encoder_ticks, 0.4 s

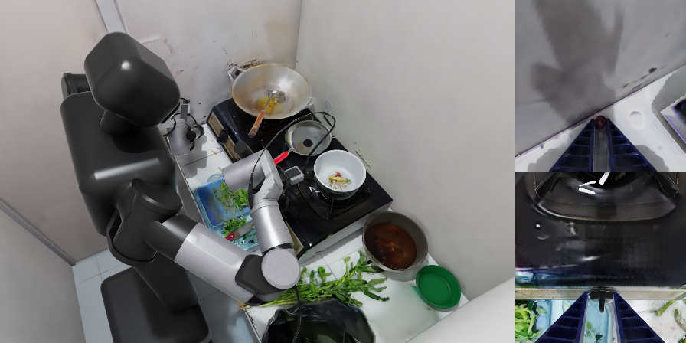R joints -57 -63 49 -135 -54 92 -13, 362 -175 153, 45 1 -89, 4 -100 1, 28. L joints 13 20 -19 -123 -37 89 7, 257 396 10, 36 68 -64, 88 -47 0, 14. Camera 47 -612 1081, 27 52 -81, 89 -46 0
1400,1327,2603,513,1439,3094,1896,28,2201,2271,1836,644,1630,3065,2132,14

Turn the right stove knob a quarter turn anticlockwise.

1496,1311,2720,412,1642,3058,1989,29,2199,2283,1830,644,1642,3071,2122,7
